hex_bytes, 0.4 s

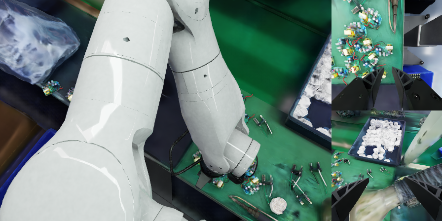R 556 576 12, 18 83 52, 94 1 -33, 89. L 124 747 118, 1 100 -1, -58 -1 -82, 30. Camera 805, 0 93 37, 100 0 0

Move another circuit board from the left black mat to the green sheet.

8008008008008008000191D86E27F47F78098AEA91
